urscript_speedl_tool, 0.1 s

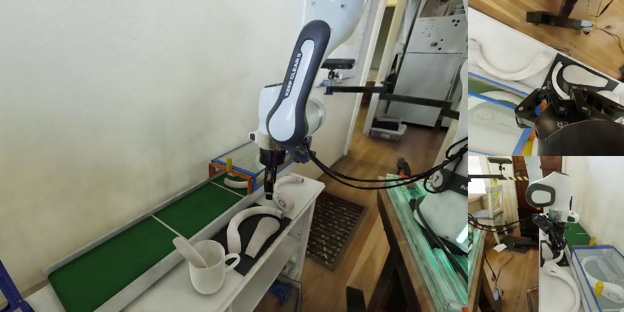R 120 425 636, 1 100 0, -25 0 -97, 38. Camera 514, 0 42 91, 100 0 0

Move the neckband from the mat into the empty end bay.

speedl(in_tool([0.003, 0.002, 0.000, 0.00, 0.00, 0.00]), a=5)
rq_move(144)
